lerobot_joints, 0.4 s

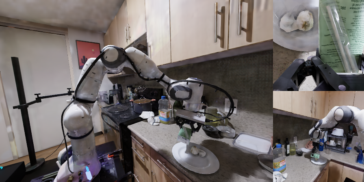R joints 0 23 -21 -109 23 126 -64, 589 -166 102, 2 19 -98, -48 86 16, 59. Camera 70 -567 451, 42 90 -11, 90 -43 -7
{"j1.pos": 0.3, "j2.pos": 23.3, "j3.pos": -21.4, "j4.pos": -109.2, "j5.pos": 23.1, "j6.pos": 125.7, "j7.pos": -63.6, "grip.pos": 67}

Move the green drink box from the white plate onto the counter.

{"j1.pos": 5.0, "j2.pos": 27.1, "j3.pos": -21.2, "j4.pos": -103.5, "j5.pos": 19.7, "j6.pos": 126.1, "j7.pos": -55.3, "grip.pos": 22}
